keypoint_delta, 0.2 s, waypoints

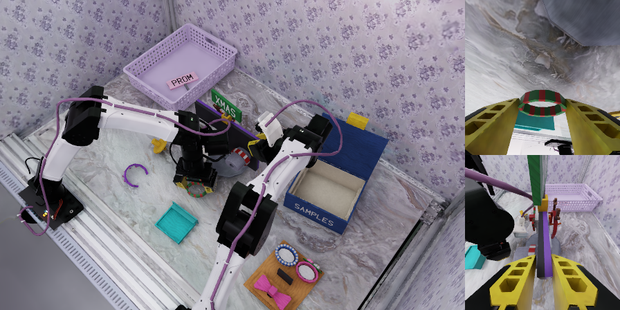R 58 880 645, -66 48 58, 66 -1 75, 19. L -110 1022 584, 2 99 -17, 98 -5 -20, 61. Camera 1057, 0 82 57, 100 1 0

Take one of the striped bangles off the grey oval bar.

R500500500504500503498500497 L500523503484500488492493483
